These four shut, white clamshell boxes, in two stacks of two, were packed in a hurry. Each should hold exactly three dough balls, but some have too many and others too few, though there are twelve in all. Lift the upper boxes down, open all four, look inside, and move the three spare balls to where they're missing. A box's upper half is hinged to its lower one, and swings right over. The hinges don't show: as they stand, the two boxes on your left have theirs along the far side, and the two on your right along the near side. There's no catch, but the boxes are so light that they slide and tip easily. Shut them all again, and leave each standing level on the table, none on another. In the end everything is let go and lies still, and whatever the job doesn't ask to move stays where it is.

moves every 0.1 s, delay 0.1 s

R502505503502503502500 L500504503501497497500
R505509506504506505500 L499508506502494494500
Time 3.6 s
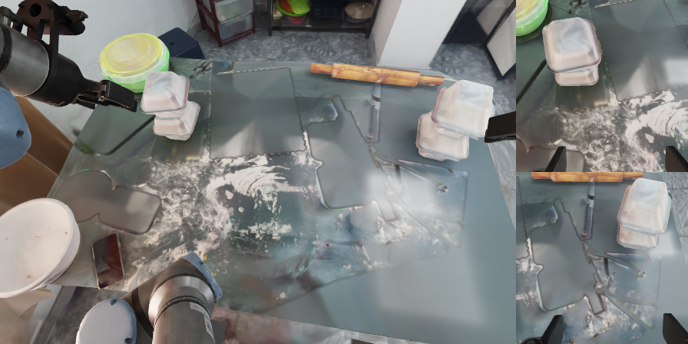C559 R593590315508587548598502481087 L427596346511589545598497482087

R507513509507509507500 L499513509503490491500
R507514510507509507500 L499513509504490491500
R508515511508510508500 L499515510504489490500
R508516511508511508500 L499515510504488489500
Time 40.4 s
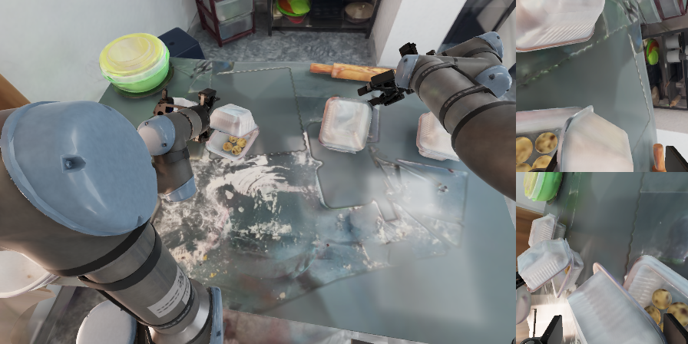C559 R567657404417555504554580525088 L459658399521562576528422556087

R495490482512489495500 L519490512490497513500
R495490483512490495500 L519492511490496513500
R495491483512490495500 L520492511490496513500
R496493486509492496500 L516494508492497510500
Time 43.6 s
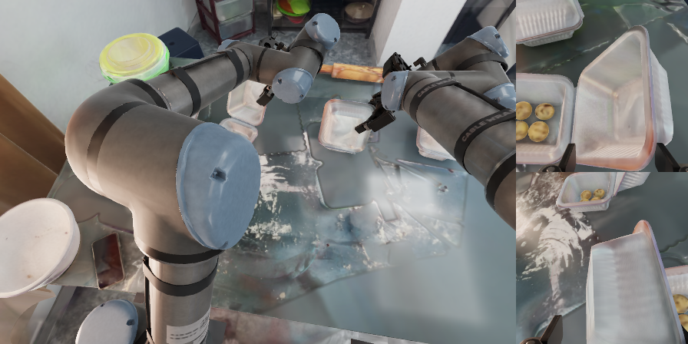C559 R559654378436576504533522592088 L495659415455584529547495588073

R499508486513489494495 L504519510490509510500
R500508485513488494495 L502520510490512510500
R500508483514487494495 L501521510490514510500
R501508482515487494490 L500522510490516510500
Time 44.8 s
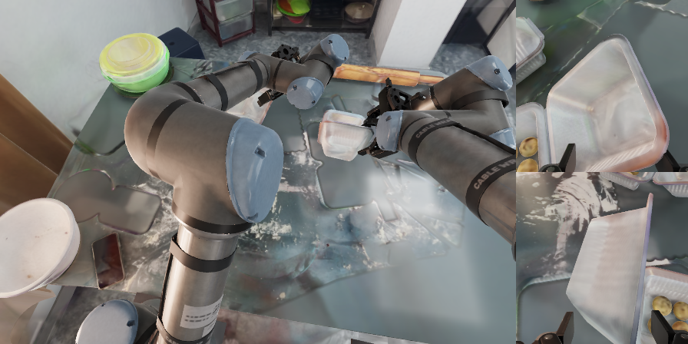C559 R560660366445582514506487599071 L496672422444578528570527566073

R505518486504501498500 L500511506495509505500
R505520487503504499500 L500510505495508505500
R505521488502506499500 L500510505495507504500
R505522488501507499500 L500510504495507504500
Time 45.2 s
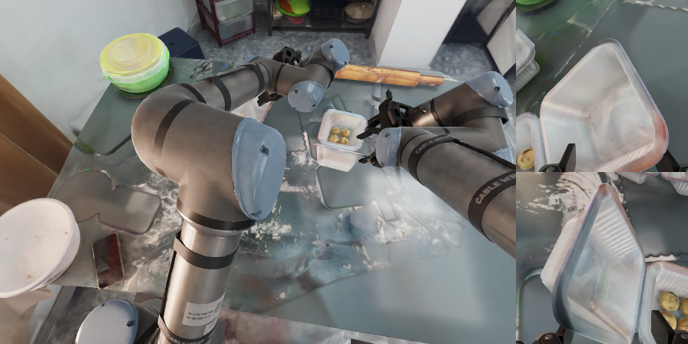C559 R561664362446583518506483598071 L496674423442576529573533559073

R505522488501507500500 L500510504495507504500
R505522489501507500500 L500510504495507504500
R503522490503504499500 L500510504495508505500
R501524490505500498500 L499511504494508505500
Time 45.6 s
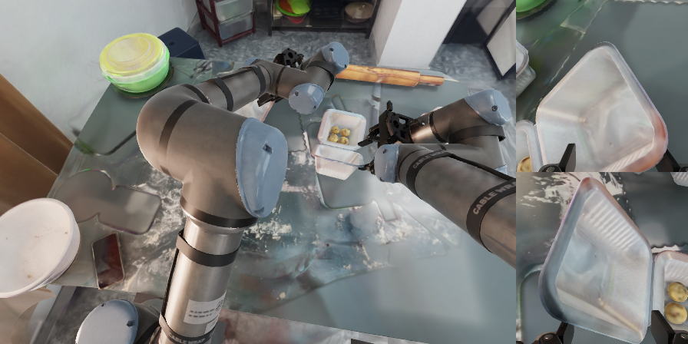C559 R562669360448582522511481598071 L496676424441576529575538553073

R499525491507497497500 L499512505494509506500
R497525491508495497500 L499512505494509506500
R496525492509494496500 L499513505494510506500
R497520494507495497500 L500510503495507505500
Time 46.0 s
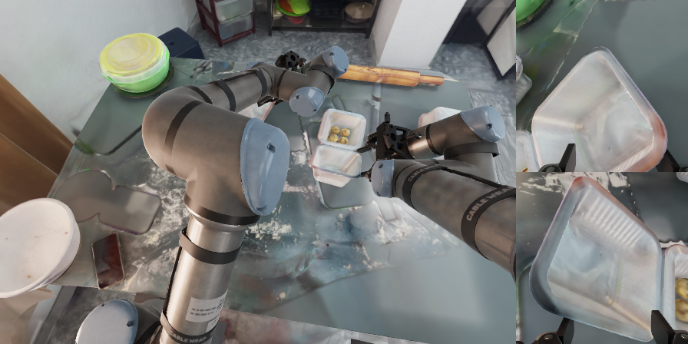C559 R562674357449582526509476597071 L496679425440574530577544546073

R500520494508494497500 L505509501495507504500
R502520495508494497500 L509509498495506504500
R504522495509493496500 L514509496495507504500
R506524495509493496500 L517510494495507505500
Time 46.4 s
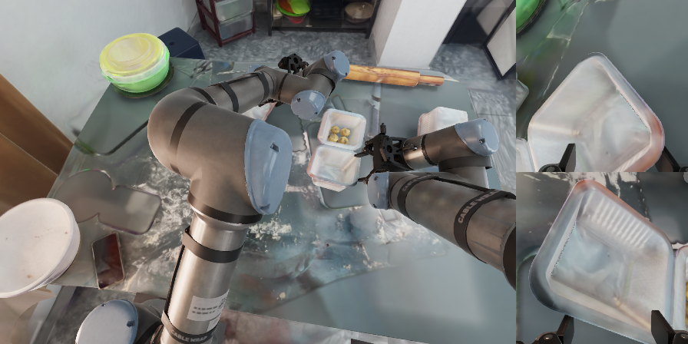C559 R561679356450582529504469595071 L496681426439573530578549539073

R506520495507494497500 L515508494496506504500
R508513496505496498500 L512501494497503502500
R509505496503498498500 L509493495
R510499496 L507487495499499499500
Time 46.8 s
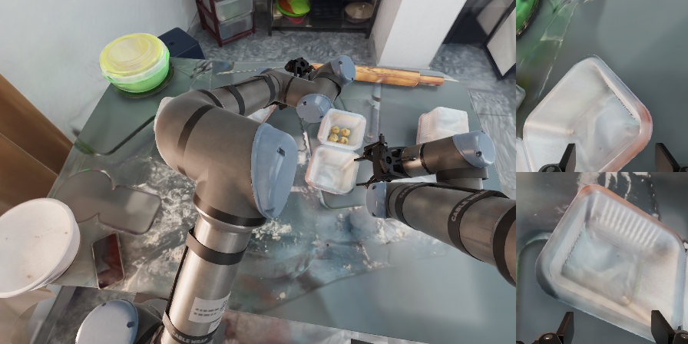C559 R563683355451581532498463593071 L500682424438572531578552534073

R511495496 L507482495
R512492496 L507477495500498498500
R512491496 L507476495500498497500
R511491497 L507477495500498497500
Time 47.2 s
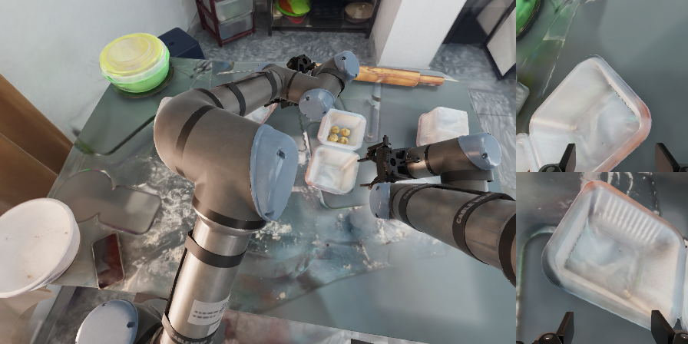C559 R565682354451581532497462592071 L501679423438573530578552534073

R512483499499501499500 L502473493501493492500
R514475501498503497500 L497468490501488487500
R511465507496506494500 L492467488502483482500
R507458511495509491500 L488466487502480478500
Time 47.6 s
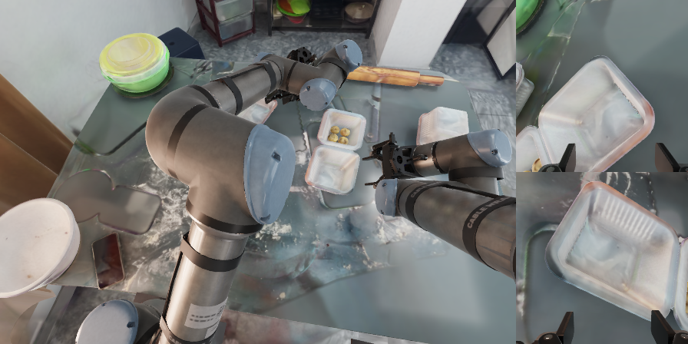C559 R568678354452582532498462593071 L502673421441576527579548538073

R502457516493511489505 L487467486502478476500
R498458519493513487505 L486469485502478476500
R496461521492513486507 L485470484501478475506
R495462522492514486507 L485470484501477475506
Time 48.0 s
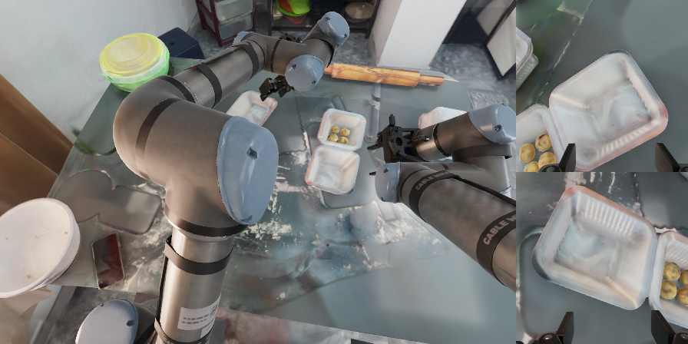C559 R569669357462587531502467595073 L499665419453586519579532552073

R495463522492514485505 L485471484501477475508
R495464522492515485505 L486471485501477475508
R495464522492515485505 L486471485501477475500
R495464522491515485505 L486470485501477475500
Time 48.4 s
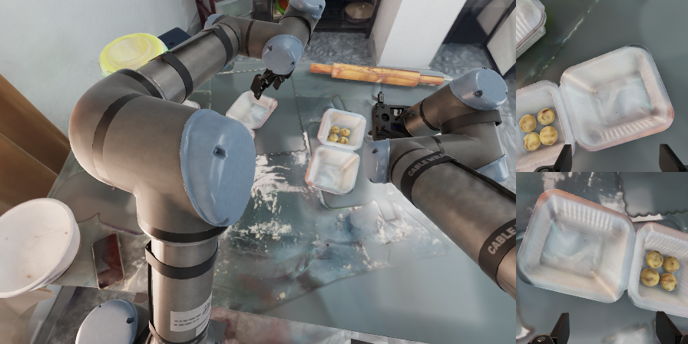C559 R568660363477593528510474596079 L496657415469594512573515567080

R494464523491514485505 L486470485502477475500
R494464523491514485505 L486470485502477475500
R494464523492514485505 L486470486502477475506
R494465522491514485505 L486470486502478475506
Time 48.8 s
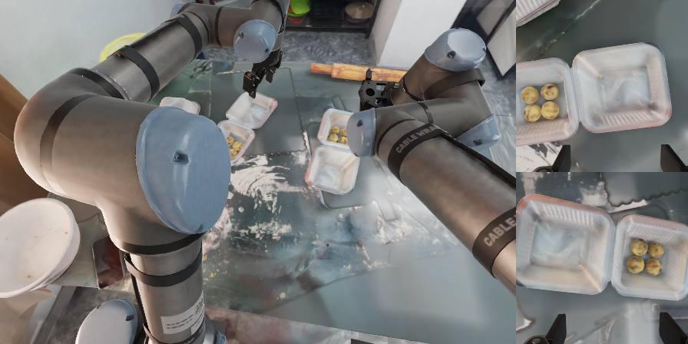C559 R567651368491597523519479596084 L492650412487599509560500580081

R496474517494511488500 L490477489501483481506
R497483511496508492500 L493484492501488487506
R499491507497505495500 L496491496500493493500
R499496503499502498500 L498496498500497496500
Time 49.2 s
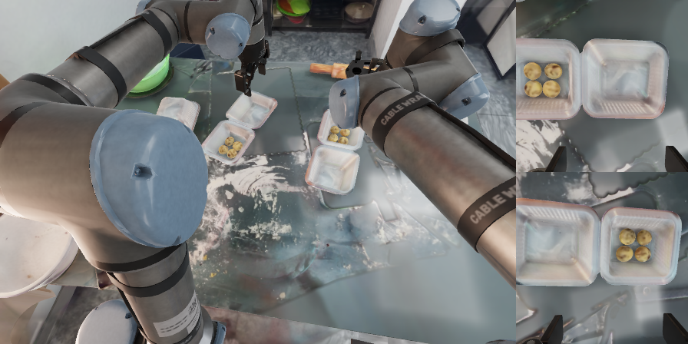C559 R566644372503598518526482595087 L490644409503600509547491588087

R500499502 L499498499
hold
hold
hold
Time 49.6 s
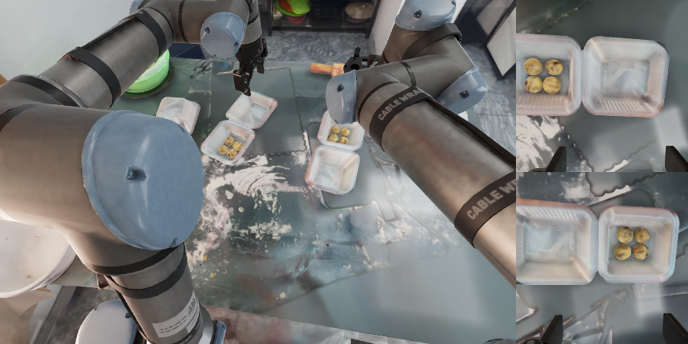C559 R566643373505598517527482595087 L489643409505599509545489589087

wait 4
L499501501
L495503503502498500500
L489506507503497499500
L481510511506495499500
L473512515508493498500
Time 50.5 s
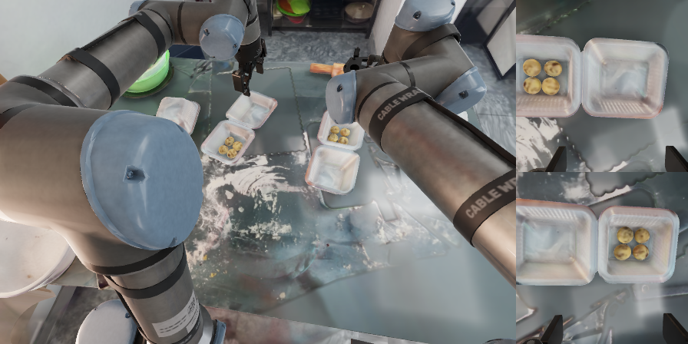C559 R566643373504598517527482595087 L488644409505599510544488589087

L464515518510491497500
L456517520513489496500
L449518520515487495500
L441519519517486495500
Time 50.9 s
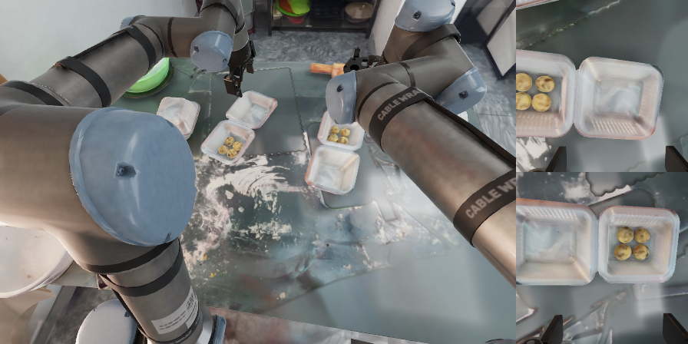C559 R566643373504598517527482595087 L480648414506598519537480591087

L435518516519485495500
L430517512520484495500
L426516507521483495500
L423513501522483496500
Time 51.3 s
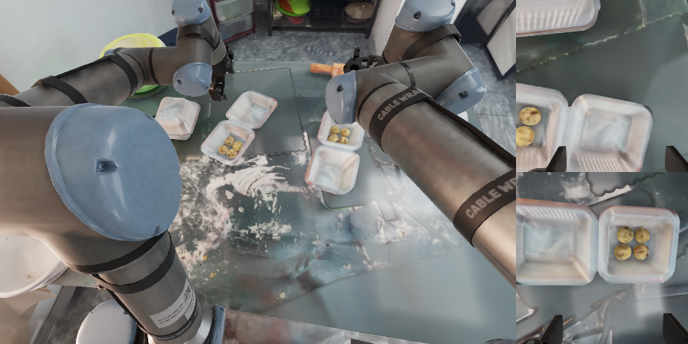C559 R566643373504598517527482595087 L465652418507594534525465590087

L422510494523482496500
L422507486524482497500
L423503478524482498500
L426499471524483498500
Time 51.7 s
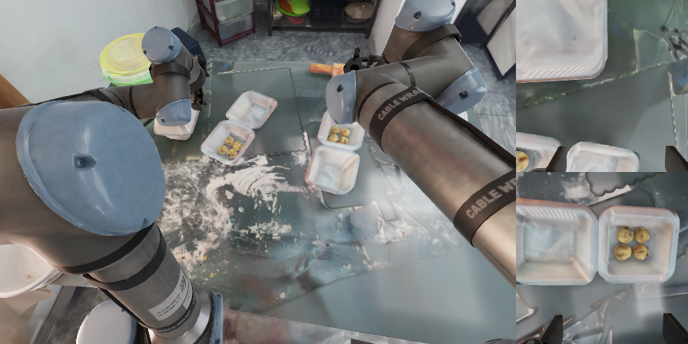C559 R566643373504598517527482595087 L446655418504585552511448585087

L430496464524484499500
L435492459523484500500
L441489455523485500500
L447487452522486501500
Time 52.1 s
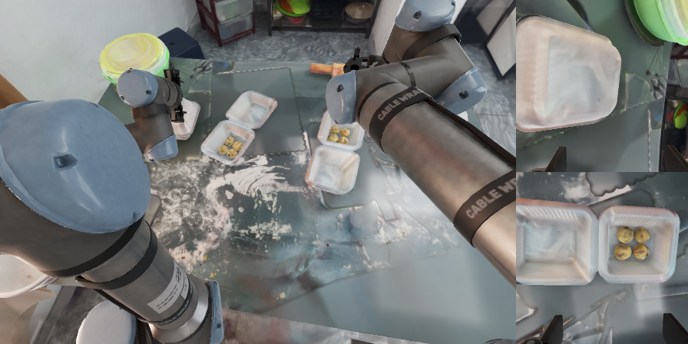C559 R566643373504598517527482595087 L429655411497573568499432573087

L454485451520487501500
L461484451519488502500
L468484453517489502500
L474485457515491502500
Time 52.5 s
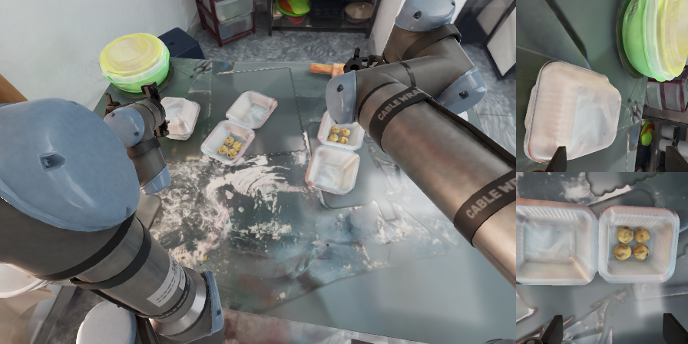C559 R566643373505598517527482595087 L417652400488560579492420560087

L480486462512492502500
L485489469509494501500
L490492477507496501500
L494495485504497500500
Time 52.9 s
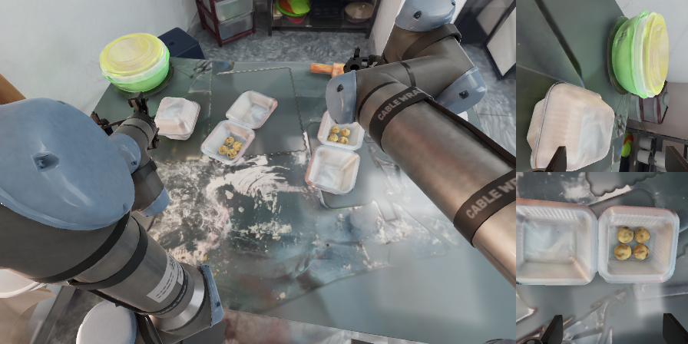C559 R566643373505598517527482595087 L411648390481551584489414550087

L497497492503498500500
L498498496
L499499498
hold
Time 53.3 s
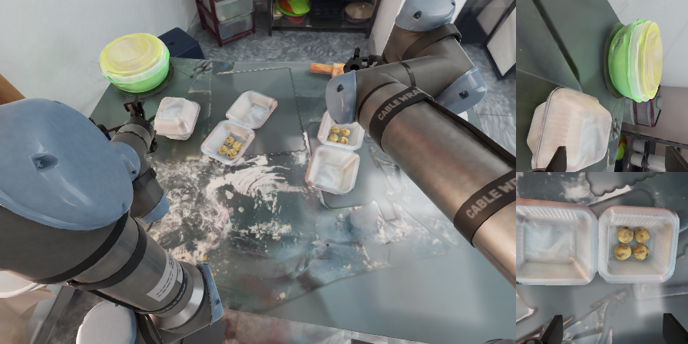C559 R566643373505598517527482595087 L410647388480548585489413547087

hold
hold
R502501501498502501500
R509505504495506504500
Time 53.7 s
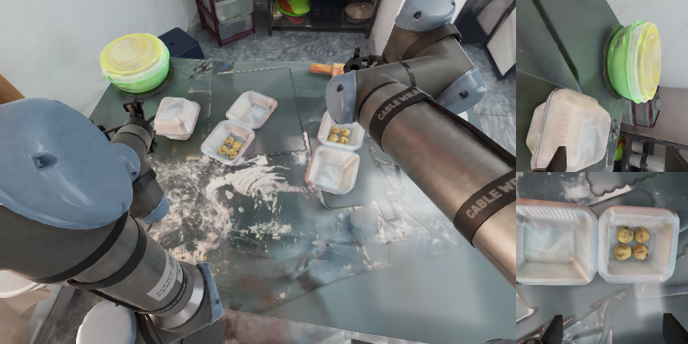C559 R566643373504598517527482595087 L410647388479548585488412547087

R520511509490513510500
R534518514484522516500
R549522519479531523500
R565525523475539530500
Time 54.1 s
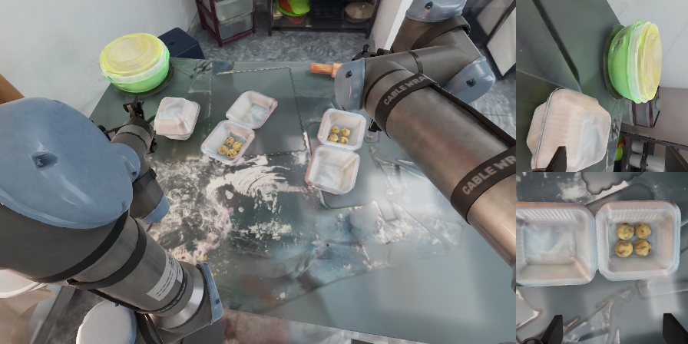C559 R570645375499599510537491593087 L410647388479548585488412547087

R582525526472547536500
R598524527470554542500
R614521528470560546500
R629517526471563548500
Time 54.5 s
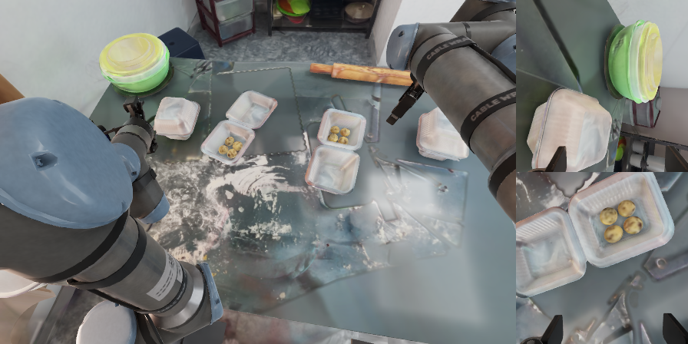C559 R588651381471595494565525572087 L410647387479548585488412547087

R603512519479549537500
R612509515481549537500
R618508510483549537500
R628507506484550538500
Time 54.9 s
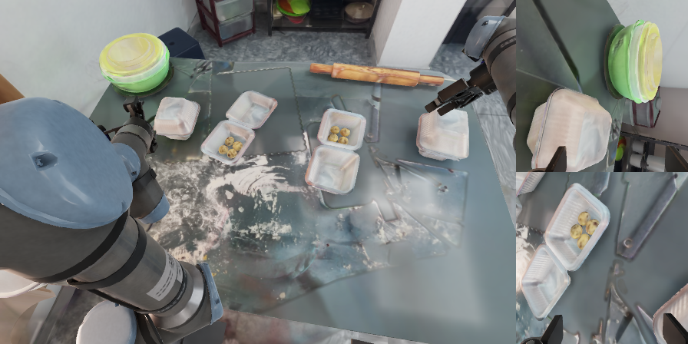C559 R615654386437578498574560530087 L410647388479548585488412547087

R602506503488539530500
R599506499489536528500
R587505496491531524500
R571505495493524519500
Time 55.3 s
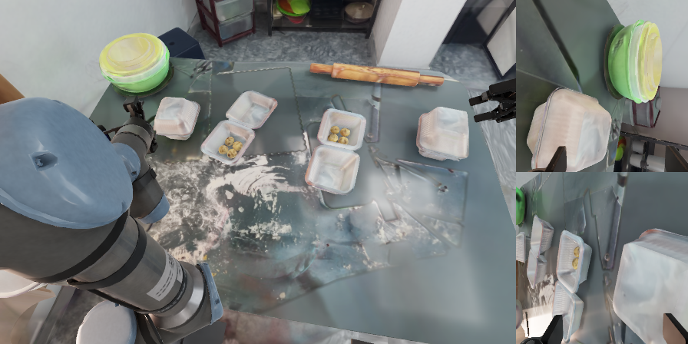C559 R641655387421559516559581498087 L410647388479548585488412547087

R550504495496517513500
R531503496497510508500
R517503498499506504500
R508502499499503502500
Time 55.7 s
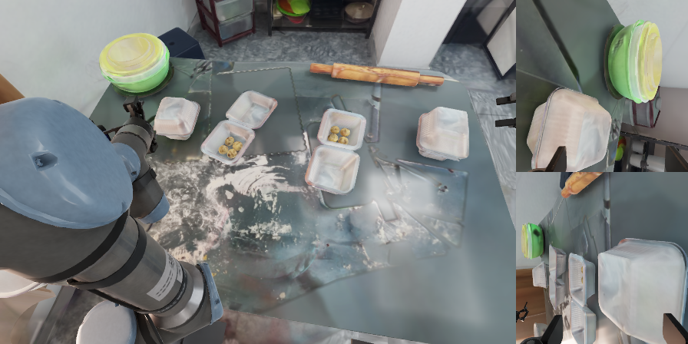C559 R655656385417550527547587486087 L410647388479548585488412547087

R504502499
R502502500
R501502500
hold
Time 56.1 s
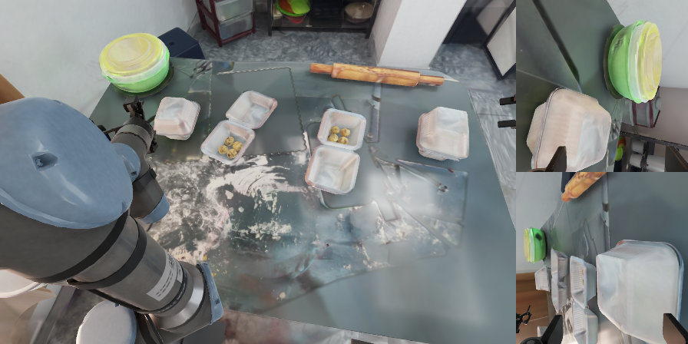C559 R656656385417549528546587484087 L410647388479548585488412547087

hold
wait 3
R499504503 L498505502500501500500
R499508506 L497511504
R499512509 L495516506500502500500
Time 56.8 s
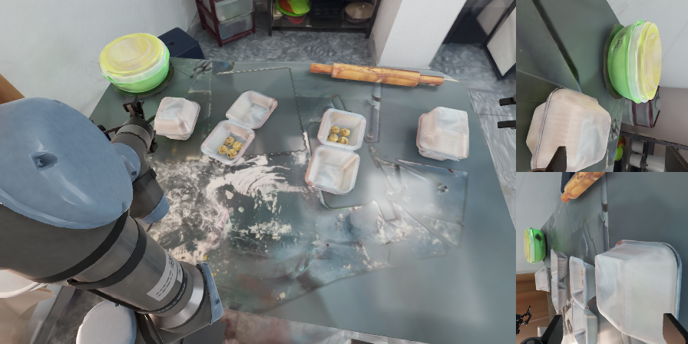C559 R657657385417549528546587484087 L410647388479548585488412547087

R499515511 L493520508
R499516513 L493521509499503500500
R499516513 L492522509
R498517513 L492522509
